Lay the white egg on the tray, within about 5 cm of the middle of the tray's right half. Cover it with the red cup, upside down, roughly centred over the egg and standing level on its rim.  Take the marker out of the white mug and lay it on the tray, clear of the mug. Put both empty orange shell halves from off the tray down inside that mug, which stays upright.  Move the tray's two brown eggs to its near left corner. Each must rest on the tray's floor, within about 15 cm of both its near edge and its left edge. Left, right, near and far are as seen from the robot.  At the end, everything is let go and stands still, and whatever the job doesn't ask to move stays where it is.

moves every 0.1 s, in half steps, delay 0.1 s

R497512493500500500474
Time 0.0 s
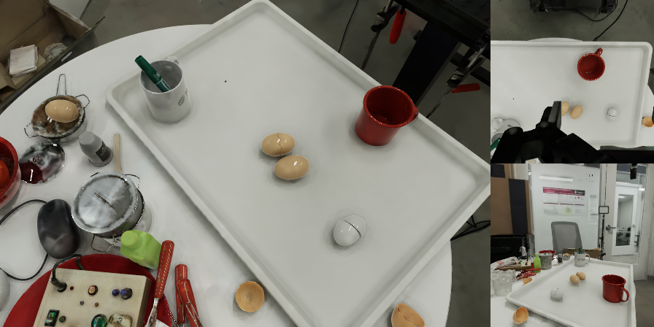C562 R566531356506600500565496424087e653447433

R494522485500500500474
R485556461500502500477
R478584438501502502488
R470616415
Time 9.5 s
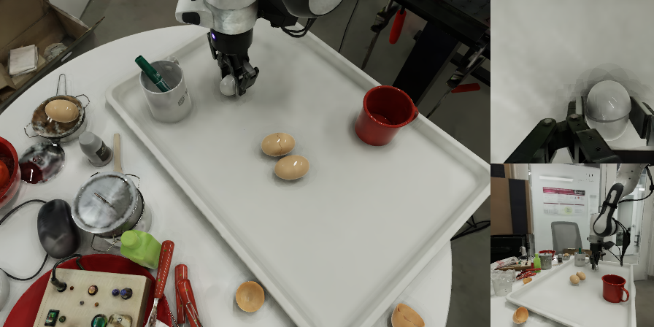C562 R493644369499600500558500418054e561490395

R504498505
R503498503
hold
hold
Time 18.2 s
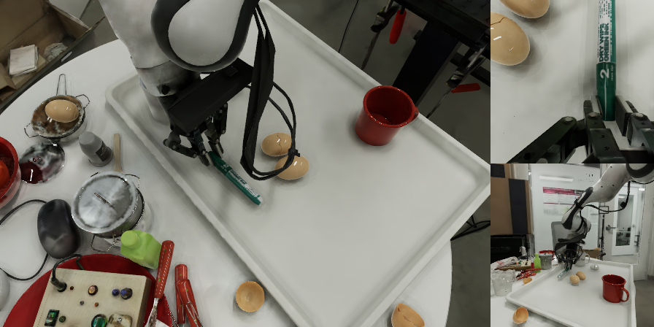C562 R484642324527591469429497430020e560515379

R510514502503502492490
R511512504505502491490
R511512506505502491490
R513514505506502493490
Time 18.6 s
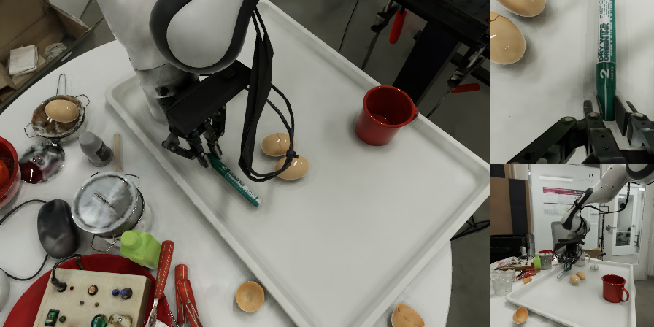C562 R484643324528591468429497429020e559516379

R509514507506502493516
R507510506505502496516
R502506506506502498516
R499502507504500500507
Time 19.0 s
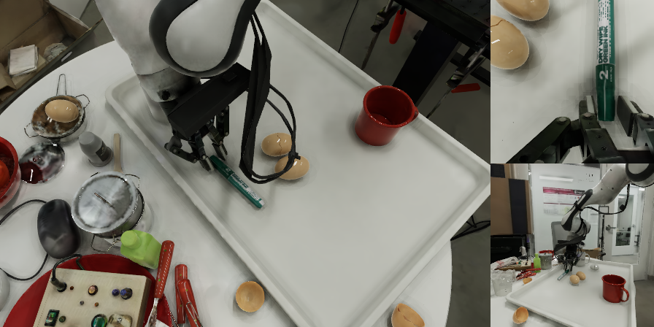C562 R485644324530590469428500430036e559518379

R498498505
R500498504
hold
hold
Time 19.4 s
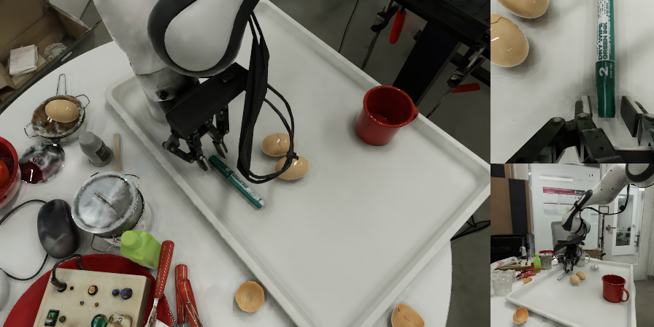C562 R485644324530590469428500430035e559518379

hold
hold
R502500504
R502500504
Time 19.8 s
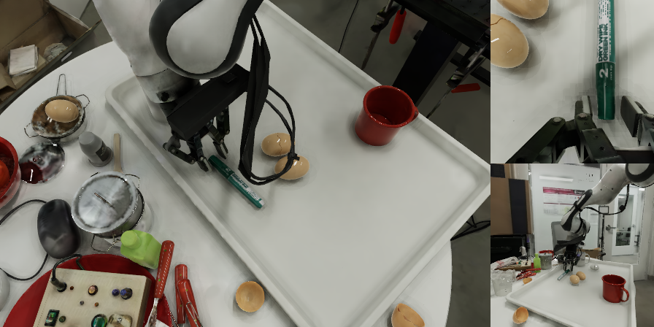C562 R485644324530591470429500430035e559518378

hold
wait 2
R503486501
R503472501
R527442497508514503540
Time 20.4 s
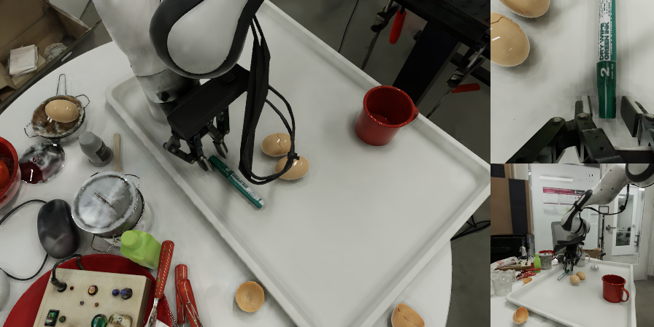C562 R485644324530591470429500430035e560516377

R552416495517528508540
R591412489528546514540
R628416484537560519536
R657424485542570521527
